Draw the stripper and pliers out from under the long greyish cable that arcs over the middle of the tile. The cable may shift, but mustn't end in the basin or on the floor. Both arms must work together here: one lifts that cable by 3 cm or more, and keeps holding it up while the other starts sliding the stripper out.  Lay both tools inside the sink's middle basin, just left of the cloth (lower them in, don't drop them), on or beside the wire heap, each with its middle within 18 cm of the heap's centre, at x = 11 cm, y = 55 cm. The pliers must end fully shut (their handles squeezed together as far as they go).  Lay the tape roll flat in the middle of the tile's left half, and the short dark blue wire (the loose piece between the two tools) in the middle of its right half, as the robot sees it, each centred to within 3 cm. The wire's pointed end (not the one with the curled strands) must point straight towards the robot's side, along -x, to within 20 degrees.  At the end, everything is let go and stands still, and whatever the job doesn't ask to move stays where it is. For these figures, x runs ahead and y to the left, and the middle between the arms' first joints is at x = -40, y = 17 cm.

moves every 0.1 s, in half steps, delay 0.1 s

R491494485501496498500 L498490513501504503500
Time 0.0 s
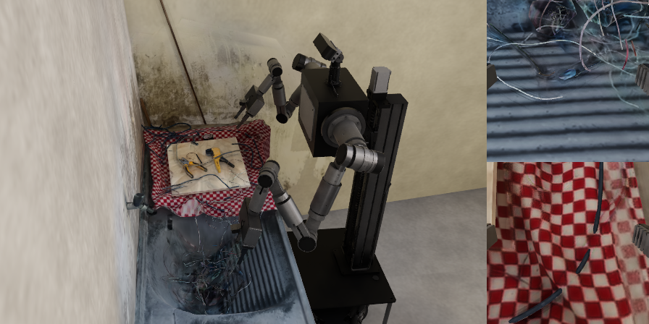C535 R497783741441581495492500600092e553784762 L498797539472596497493501600092e555779537

R484488463501492496500 L493480529499510504500
R472480441502488494500 L489458557501520510500
R463474428502484494500 L485440581503528514500
R460472422501482491500e410456463 L483432596503534517500
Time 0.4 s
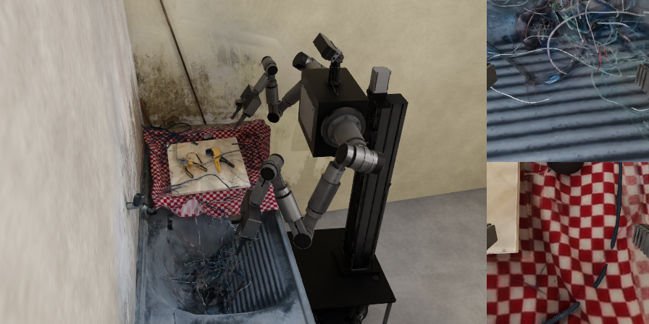C535 R491779732446584492485499599092e540779757 L496788550466594502506500600092e550777541

R462472423501484491500e420454465 L480434599503534517500
R464476419503482492500 L479440608503536517500
R467480419503482492500 L481448609503536517500e463474531
R471486416502482494491 L480458614504540512493e466474526
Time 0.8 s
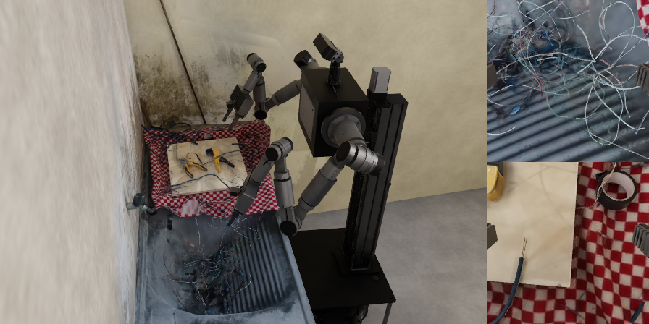C535 R484774716454588488474499596092e526771747 L492775572457589514531500595092e541772550

R470490414501480496491 L479466620503546507493
R474494411501480496484 L481478624504546505489
R477496411502480497487 L483486625505546503492
R478502409501478498481e485482461 L483492625505546503490
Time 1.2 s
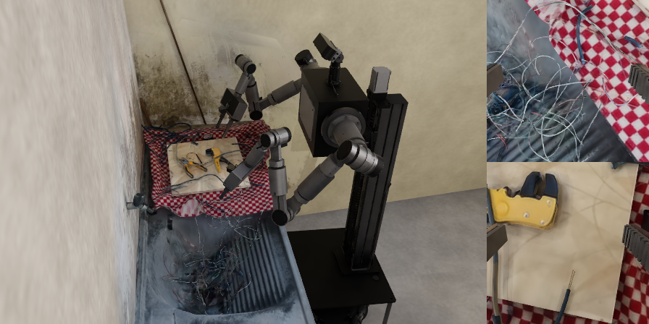C535 R478773699459590483461499592074e520766737 L488770598461586532561499579081e536767557

R481506411499480497486 L482494622505544503492
R483506413499480497482 L483494625505544503489
R483504417501480498487 L482492622504544505492
R488504437501486498489 L482494622504544505489
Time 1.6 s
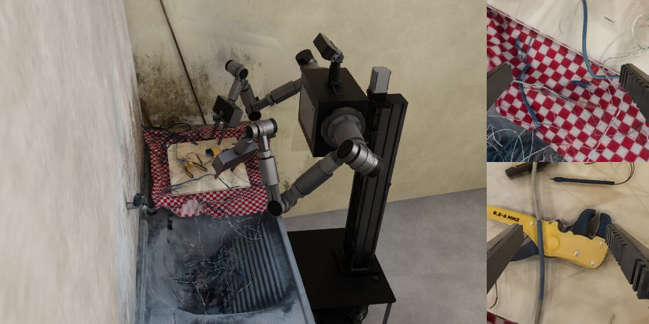C535 R473774681464591479449500586051e518763730 L484769624471584546584499554069e532762564

R494502458500492500494 L482496622505542503492
R501502477e508502477 L485496603503536502492
R502502489e510506480 L490496584503530502494
R502502494 L493498558502520501495
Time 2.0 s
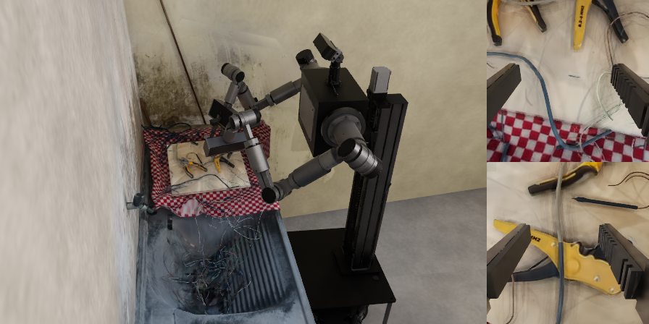C535 R472774677464591478446499584046e517762726 L481768646484582555596500529058e528755571

R504502493 L496500536500512500500
R504502493 L497502515
R502500494 L499502504
hold
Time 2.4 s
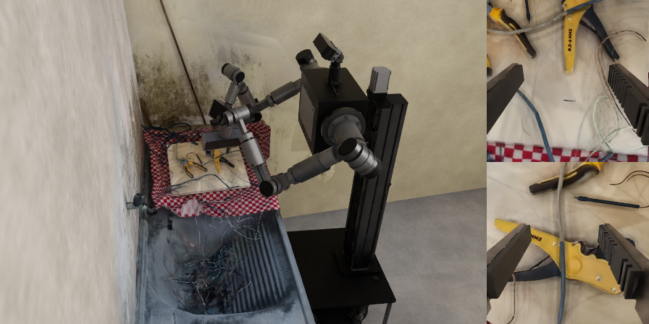C535 R472774677464591478446499584045e518763725 L480767650487582555597500524056e526752574

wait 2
R496514495500496500494
R490526489500494500494
R482542484501492498487
R477558480501490498489
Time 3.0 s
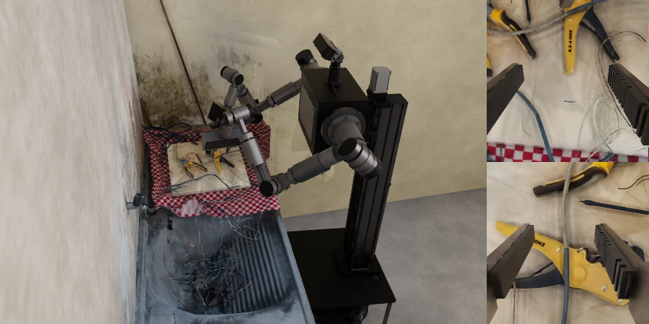C535 R470779674465591476442499582035e520765725 L480767651487582556597500524056e526752574

R482552484500492500490
R486542488498494499494e523522498
R491540492e524522496
R494536494
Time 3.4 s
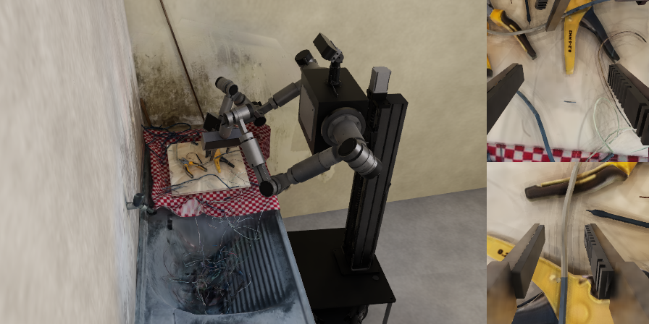C535 R467790672467591474438500579027e524769726 L480767651487582556597500524056e526752574

R495530497
R497522498
R498512499500500500473
R500504500500500500473
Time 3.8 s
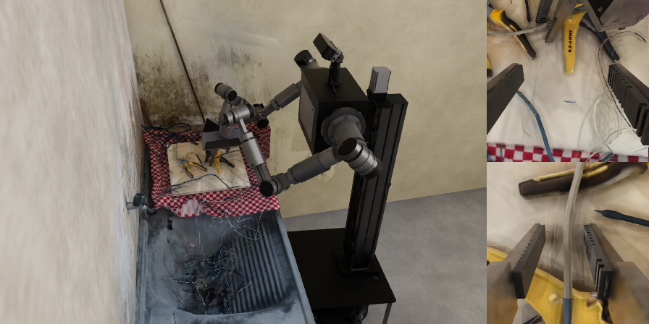C535 R466794670467591474438500579016e526771727 L480767651487582556597500524056e526752574

R500500500500500500484
R500500500500500500495
hold
hold
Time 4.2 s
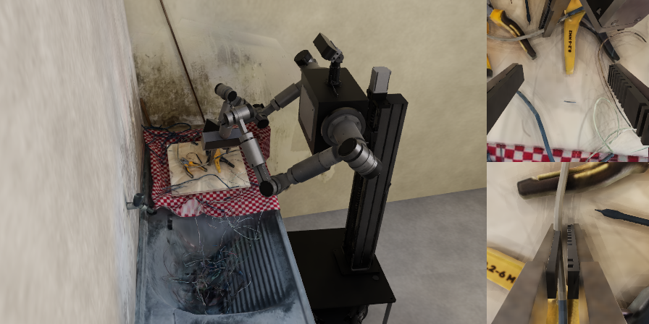C535 R466794670467591474438500579005e525771727 L480767651487582556597500524056e526752574

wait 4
R499482502
R499464504
R498442513 L497514512
R497426519 L495530523
R496426528 L492550538500498500491
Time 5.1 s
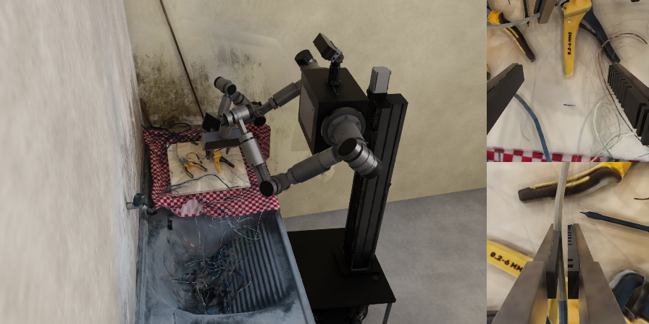C535 R466784674467591474438500579005e521766726 L479770653487582556597500523056e527753575

R496428536 L490562548500498500491
R497450527 L490564551500498500490
R498468518e490484489 L490562551500498500493
R499484509e501496484 L493546536500500500494
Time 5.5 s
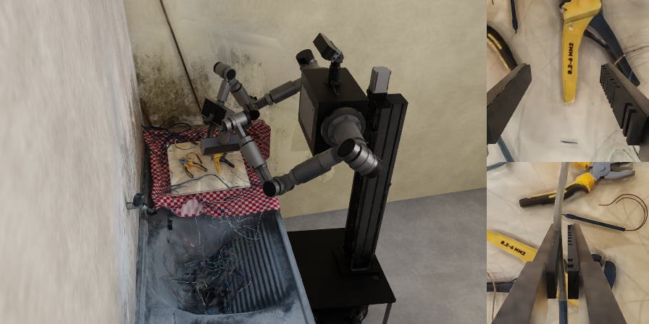C535 R465772679467591474438500579005e516760726 L477783664486582555597500525044e530756578

R499496502 L497528519
L499512509
L501504503
hold
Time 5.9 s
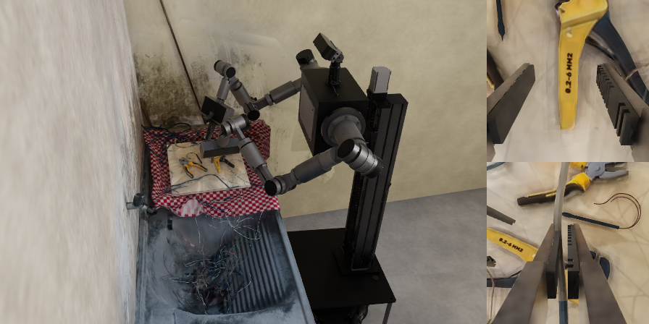C535 R465772679467591474438500579005e516760725 L477787666486582556597500525041e531756580

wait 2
L498508506
L498518511
L498524513
L497528515
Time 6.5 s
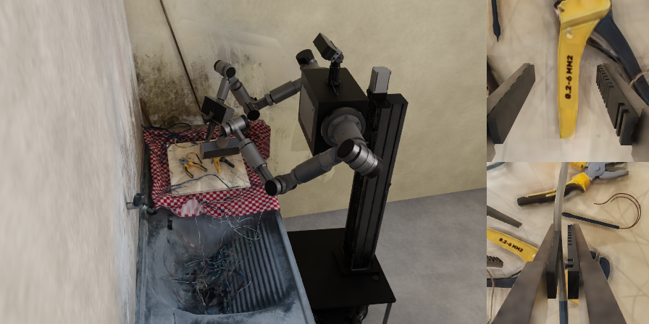C535 R465772679467591474438500579005e516760725 L476790668486582556597500525041e532757581

L498524513
L499518509500502500500
L499510504500502500460
L501502503500500500460
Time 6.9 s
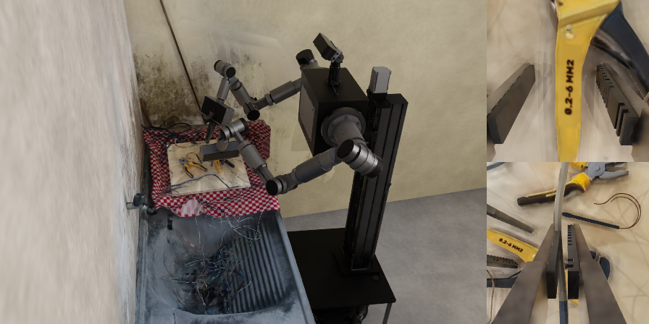C535 R465772679467591474438500579005e516760725 L476794670486582556597500524030e533757582

L500500500500500500470
L500500500500500500479
L500500500500500500480
L500500500500500500480
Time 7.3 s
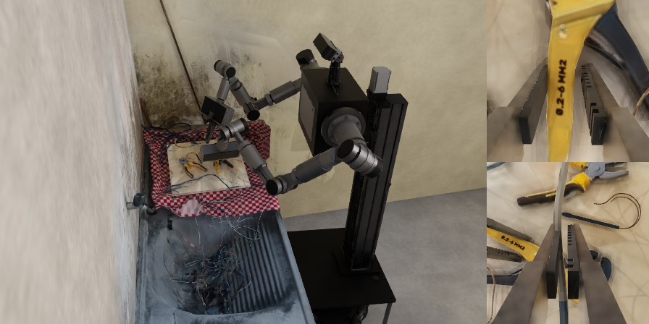C535 R465772679467591474438500579005e516760725 L476794671486582556597500523021e533758581

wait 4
L500494500509500508490
L500488500515500517490
L502484497522500524490
L504478498531500530490
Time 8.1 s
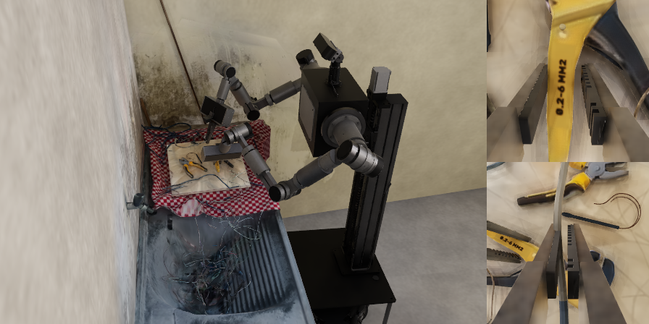C535 R465772679467591474438500579005e516760725 L476791671477573564597509524021e538766577

L502482497529500529490
L500484500527500527490
L488490511517498518490
L476494522509498508490
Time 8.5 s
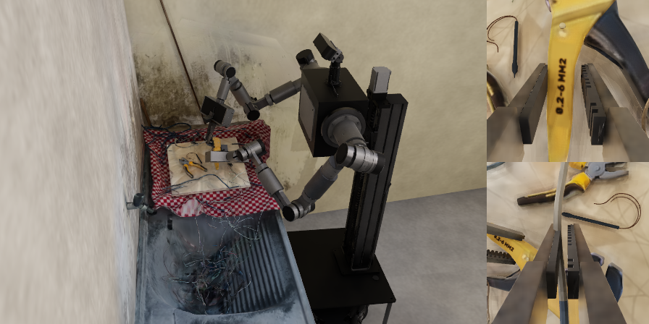C535 R465772679467591474438500579005e516760725 L475788671465555576593523527021e548776570

L475490524507500507490
L480492520506500506490
L491496511
L498498503
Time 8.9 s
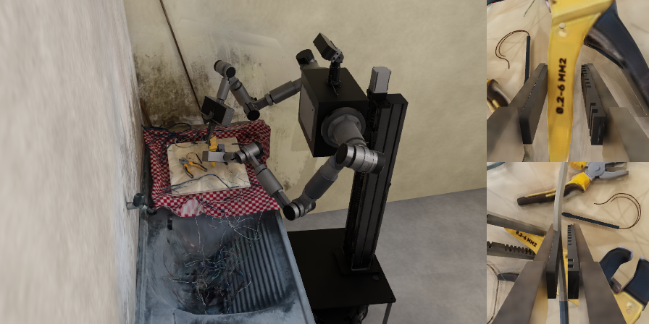C535 R465772679467591474438500579005e516760725 L471787675462551578592525528021e548776571

hold
hold
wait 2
L499496497491500492490
L502492494483500482490
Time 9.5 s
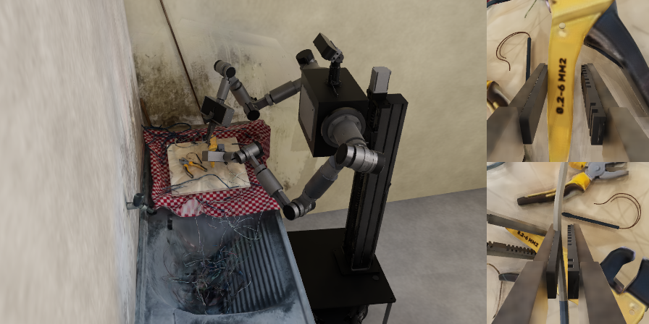C535 R465772679467591474438500579005e516760725 L471788675464554576593524527021e545773573

L503486492474500471490
L505488489465502463490
L507474483465502465490
L506472476469500470490
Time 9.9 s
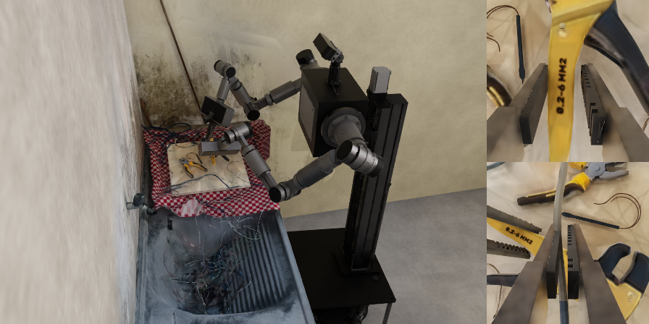C535 R465772679467591474438500579005e516760725 L472784672480576561597506524021e534760578

L523476436482500484490
L537470400
L537482381
L535488377
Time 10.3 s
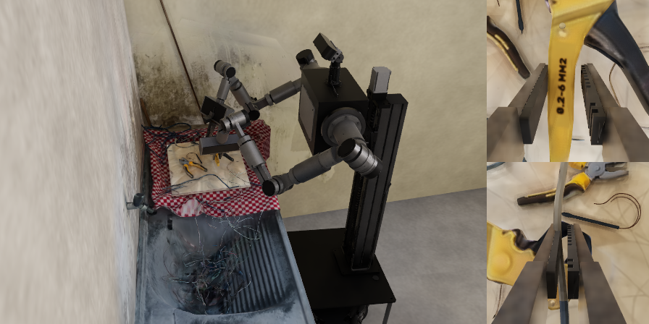C535 R465772679467591474438500579005e516760725 L478778654486582555597501523021e530756574

L519494376500494500490
L506496375500490500490
L495498372501488498490
L488502373499486497490
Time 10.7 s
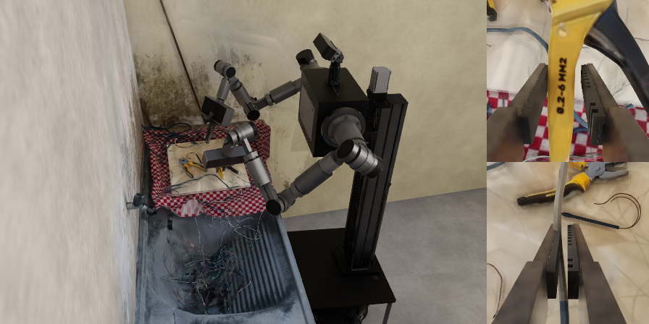C535 R465772679467591474438500579005e516760725 L480777627483582555596500530021e533763558

L486502371498486499490
L485500373500486500490
L487502374500486500490
L487502374500488500490
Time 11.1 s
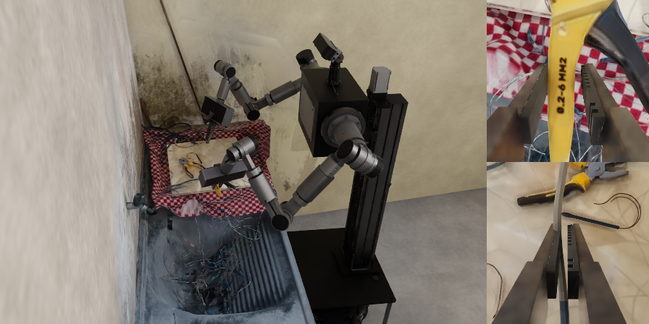C535 R465772679467591474438500579005e516760725 L477777600477582553592500539021e536765543

L486500371500488500490
L486500371498486499490
L487502374498486499490
L487504374500486500490
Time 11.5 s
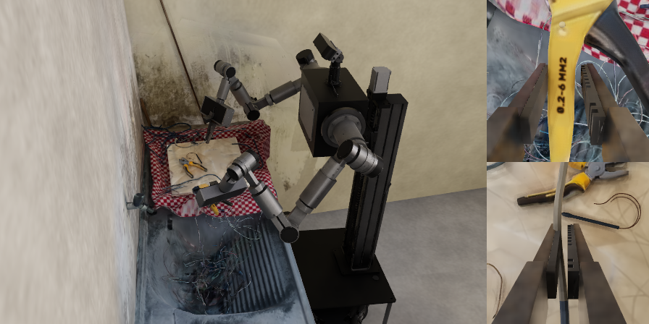C535 R465772679467591474438500579005e516760725 L474776572472582550588500548021e541765529

L486516376500486500490
L484526375500484500490
L487546381493484496490
L487560389489484491490
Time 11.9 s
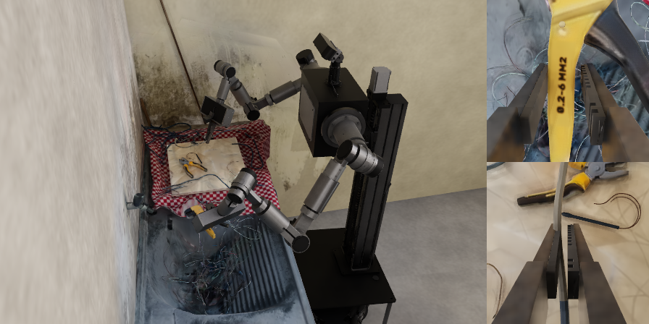C535 R465772679467591474438500579005e516760725 L471782546468583546582500557021e546764518

L486580405488484490490
L486594419486484488490
L489608433484484487490
L489612440483484486490
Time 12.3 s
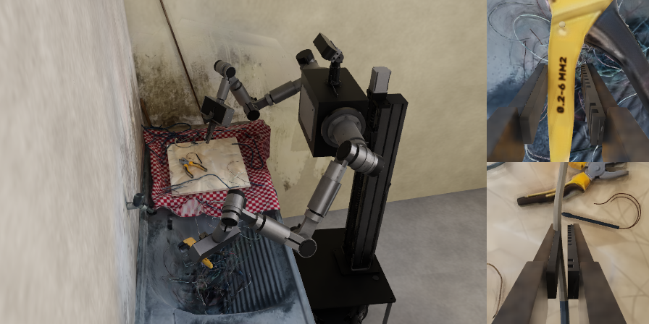C535 R465772679467591474438500579005e516760725 L467802528470589533575500566021e550764514

L492614454488488490490
L494616465493492493490
L498598482496496495490
L501576496
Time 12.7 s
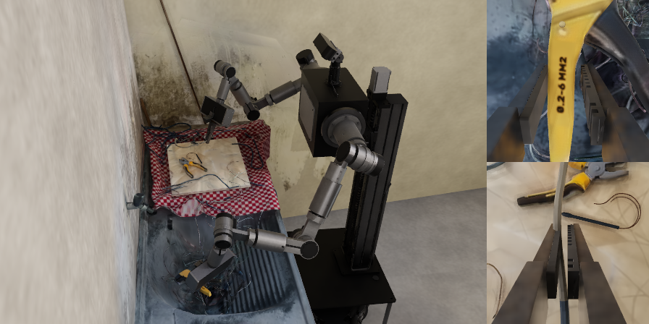C535 R465772679467591474438500579005e516760725 L466826520475594525570500572021e552767516

L502554501
L500540500
L500530500
L500524500
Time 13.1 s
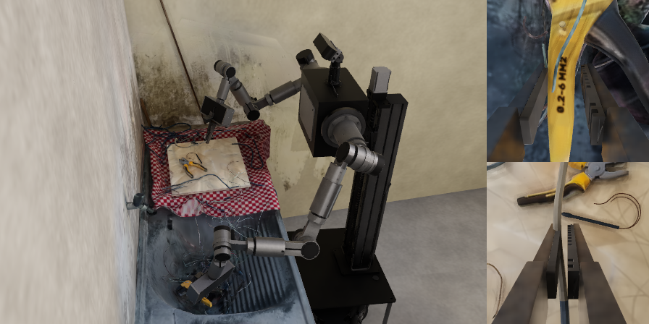C535 R465772679467591474438500579005e516760725 L466835520474593525570500572021e553769517

L500514500
hold
hold
hold
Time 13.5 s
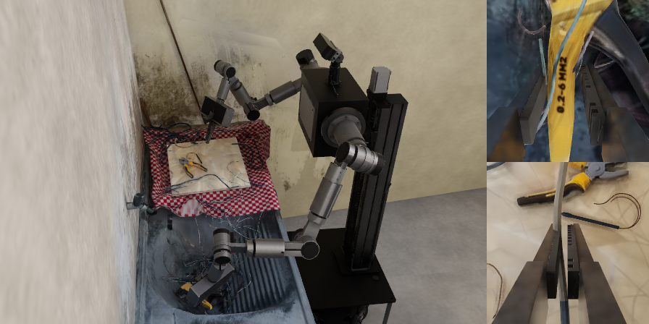C535 R465772679467591474438500579005e516760725 L466837520475593525570500572021e553769518

hold
L500500500500500500520
L500500500500500500520
L500500500500500500515
hold
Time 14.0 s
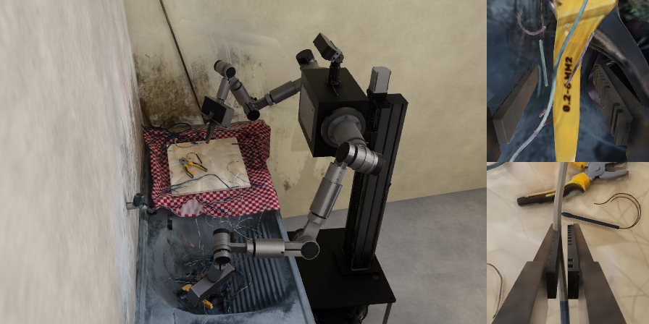C535 R465772679467591474438500579005e516760725 L466837520475593525570500572040e553769518

hold
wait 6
L503484499
L504468498
L507442497
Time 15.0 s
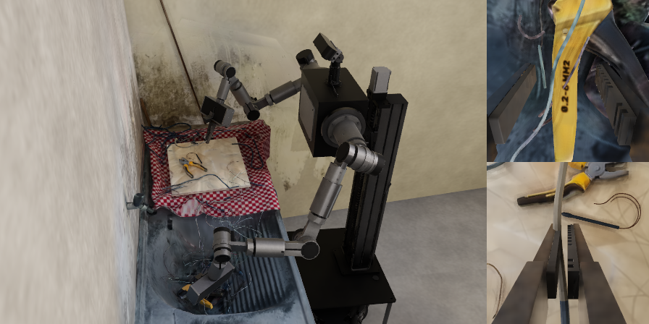C535 R465772679467591474438500579005e516760725 L467834520475593525570500571040e553769517

L507420497
L508404513
L510394525
L511390534
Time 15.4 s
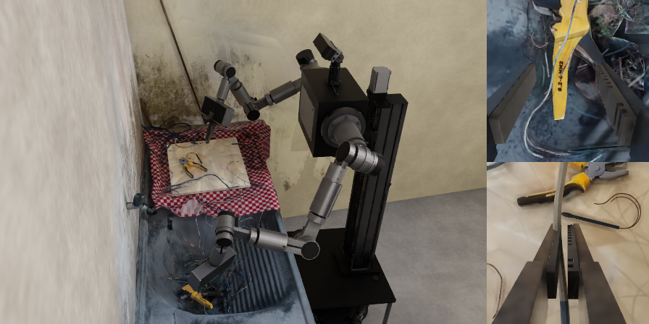C535 R465772679467591474438500579005e516760725 L469814523475594525570500571040e551766515

L511388538
L507392548
L507394555
L505408573
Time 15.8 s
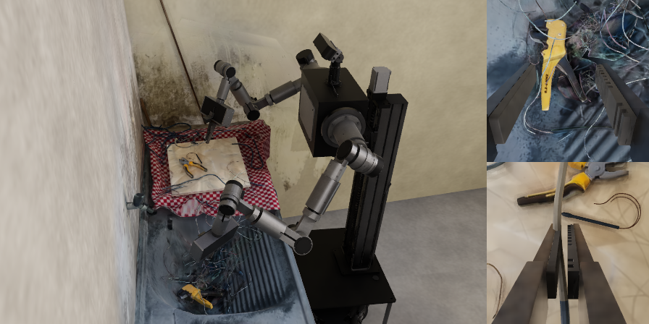C535 R465772679467591474438500579005e516760725 L471791532475594525570500572040e544761517

L503420590
L499438604506502506509
L496452612510504511509
L495470617509504508511
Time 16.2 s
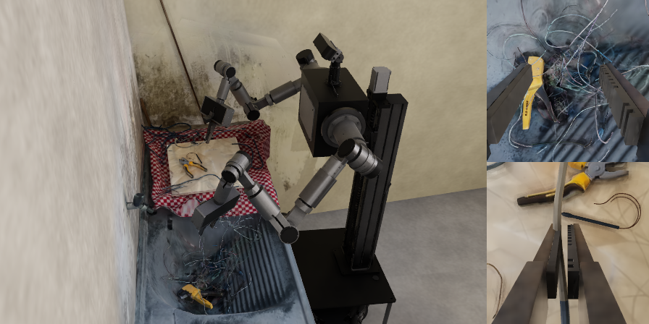C535 R465772679467591474438500579005e516760725 L471777554471591529571500571049e536759527

L494480615507502507507
L493486620507502507509
L493492620507502507506
L492494619509502508509
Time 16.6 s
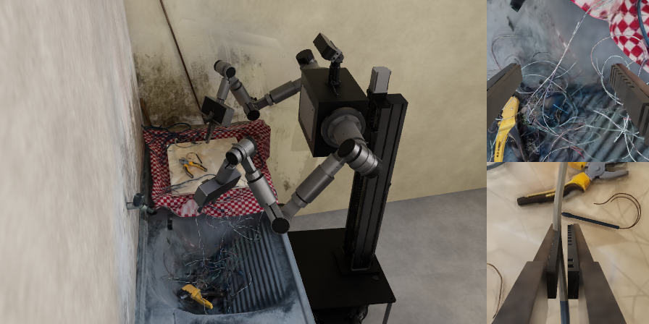C535 R465772679467591474438500579005e516760725 L469773579467588534572500570061e533761541

L492494619507502507507
L492494622508502505509
L494494623508504505506
L492496622507502507509
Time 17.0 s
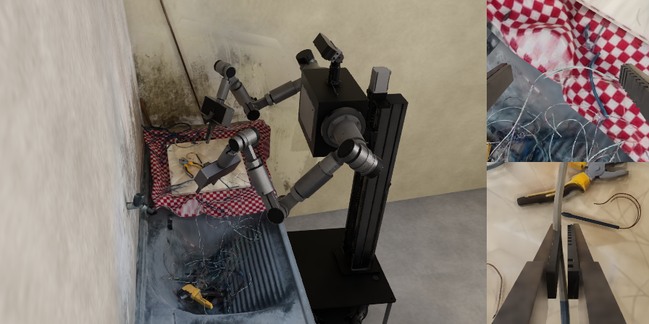C535 R465772679467591474438500579005e516760725 L467772605463584540573500568073e532762555

L492494622507502507507
L492494619507502507509
L492494622507502507506
L488504617509502508509
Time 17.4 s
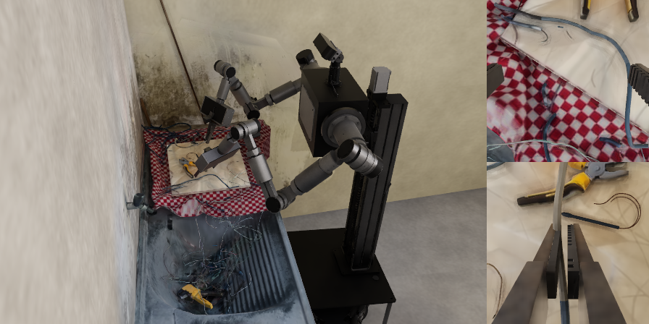C535 R465772679467591474438500579005e516760725 L465771631459580544574500568085e532762567

L483512613509502508507
L478530588
L476540563
L481532536
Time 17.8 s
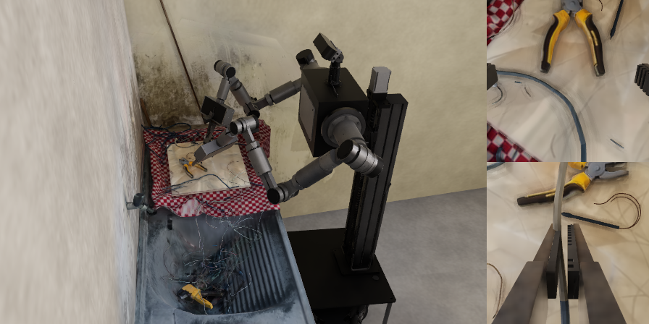C535 R465772679467591474438500579005e516760725 L460776650456576547574500567092e534761576

L488522518
L494512506
hold
hold
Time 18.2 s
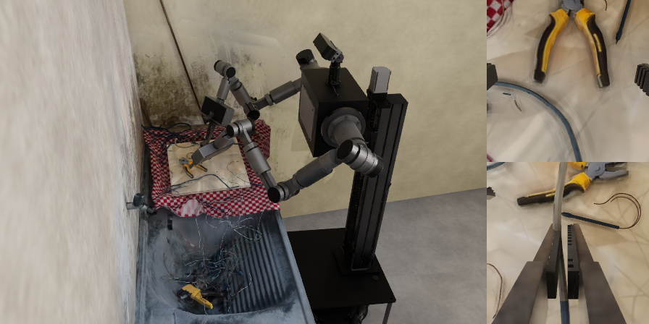C535 R465772679467591474438500579005e516760725 L459780652457577547574500567092e534761578

hold
L493508510
L485516519
L476526532
L468536541
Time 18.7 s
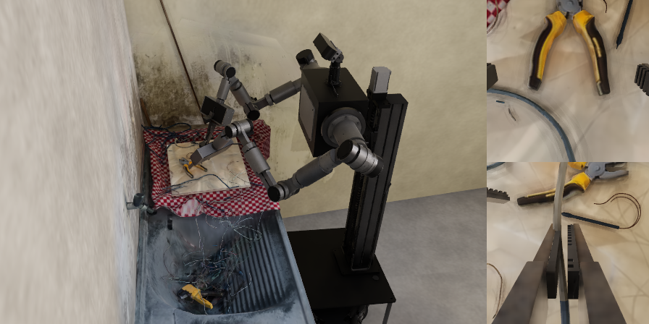C535 R465772679467591474438500579005e516760725 L456783657457577548574500567092e534760579

L473534537
L479532529500502500500
L485532519
L490528512
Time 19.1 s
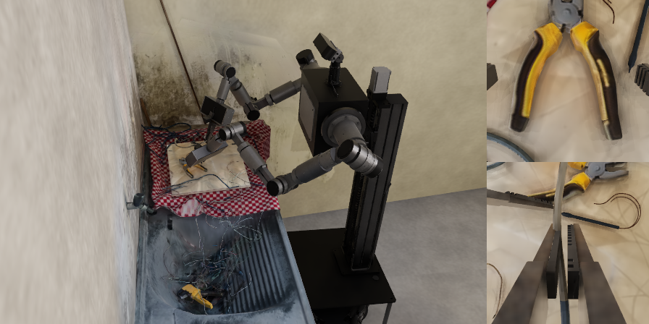C535 R465772679467591474438500579005e516760725 L451791663457577548574500567092e533758582

L493524507
L496520507e494496491
L499510502500500500460e492496490
L500502500500500500460
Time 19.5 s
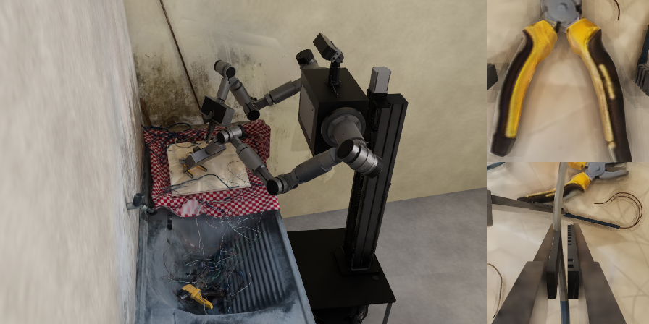C535 R465772679467591474438500579005e516760725 L450794665457576548575500567075e533757582

L498500499500500500460
L500500500500500500460
L500502500500500500460
L500502500500500500460
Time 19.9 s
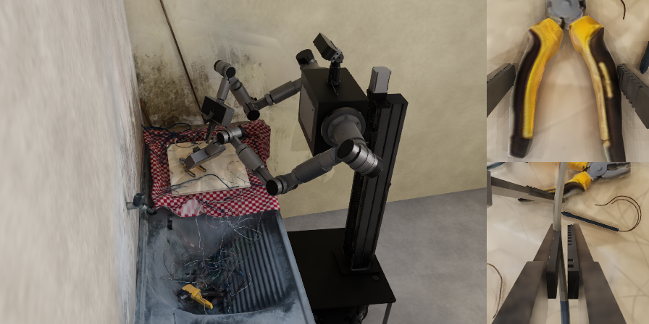C535 R465772679467591474438500579005e516760725 L450794664457576548575500567067e533757582

L500500500500500500460
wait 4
L508484491
L515470484
L526460467
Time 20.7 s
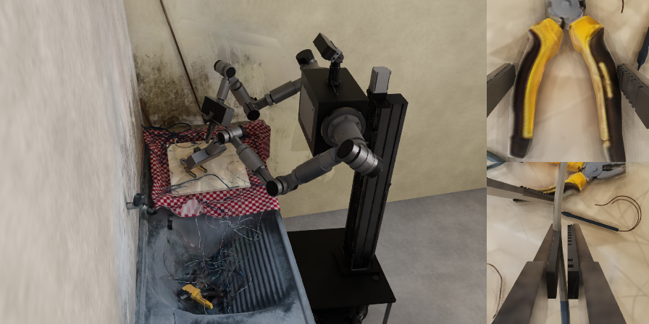C535 R465772679467591474438500579005e516760725 L452792662458577548575500567067e533759580

L534452455
L551450433
Re507504486 L564456413
R500518493e518516483 L556464396
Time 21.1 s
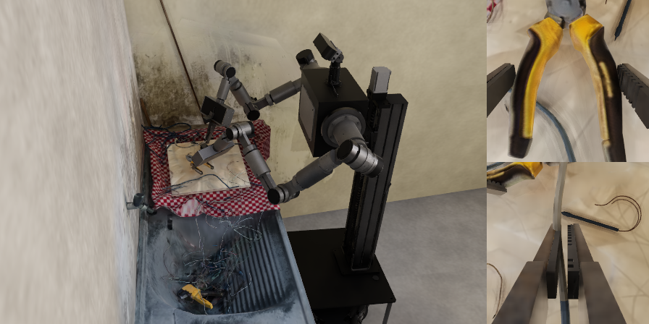C535 R465772679467591474438500579004e517761724 L462781649457577548575501566067e535764572

R503536485 L544472385
R503558478 L525486378498496499490
R503576471 L511496373
R504570476 L503500371500496500490
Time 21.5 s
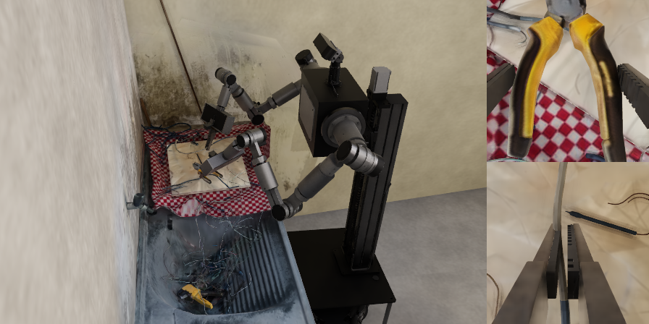C535 R465783675467591474438500579005e522766723 L469777623457577547574500568067e538769557

R504562483 L502500370
R503546492 L502506372498496499490
R500532500 L502506372
R499516502502500501522 L502520377500496500490
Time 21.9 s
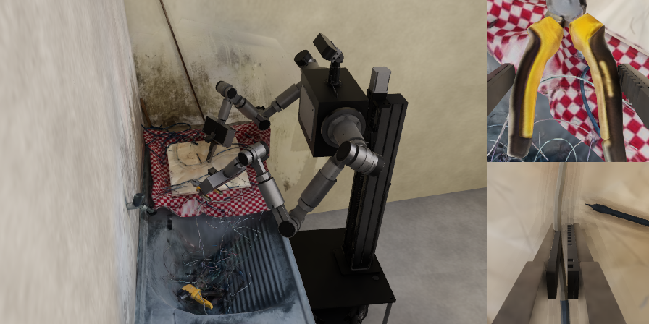C535 R466793672467591473438501579005e528772723 L469778596456577546572500569067e544772541

R499504502502500501522 L500534376500494500490
R499500502500500500515 L500562395498494499490
L500586409495494497490
R502484504 L499608442496496495490
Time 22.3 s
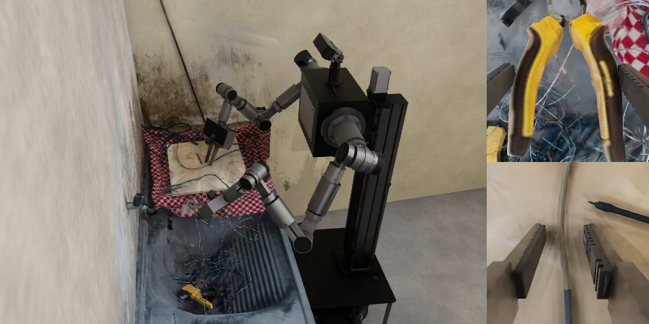C535 R466794672467591474438500579026e528772723 L469790573455578543569500572067e554776529

R506468506 L497622467496496495490
R509448515 L499626480
R511434527 L500624486499498497490
R506454564502516497500 L503602492
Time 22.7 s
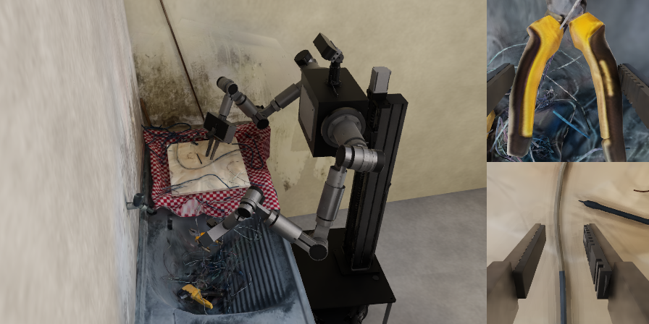C535 R468784675467591474438500578026e525769724 L469816567456580541568500573067e565781528

R501474597503530492500 L501580498
R499488612504530491500 L500554500
R496494619504530491500 L500540500
R498496623503532492500 L500530500
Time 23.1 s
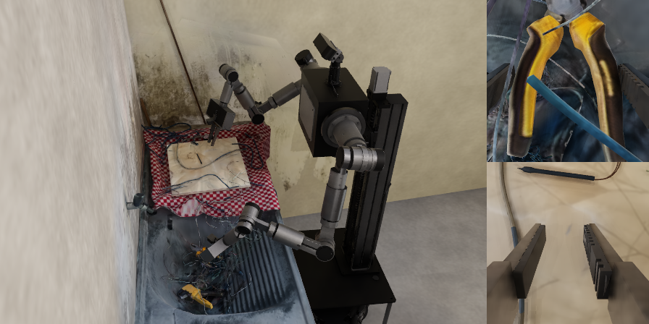C535 R468781698469594483457502590026e521767731 L469829567456580541568500574067e570784530

R497496622504532493500 L500524500
R498496620505532492500 L500512500e502504511
R499498619504532491500
R498498599503526492500
